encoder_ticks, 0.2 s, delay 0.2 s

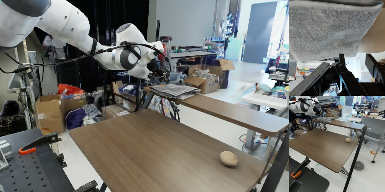R joints 34 80 -33 -47 32 164 7, 898 276 177, 70 6 -71, -9 100 0, 40. Camera 266 -420 384, 56 77 -30, 81 -59 0
2440,2961,1671,1510,2409,3918,2130,40

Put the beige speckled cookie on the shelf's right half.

2428,2702,1810,1126,2457,4076,1904,40
